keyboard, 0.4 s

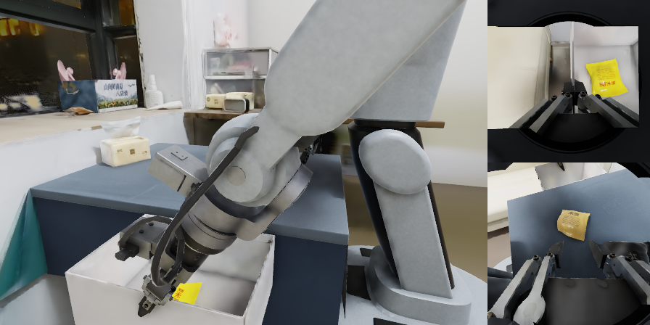R 128 228 740, -46 69 -56, -77 0 63, 50. L -145 318 323, -54 83 16, 28 0 96, 3. Camera 272, 0 28 96, 100 0 0

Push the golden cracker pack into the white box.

R> d6 f7 w4 x2 L> x3
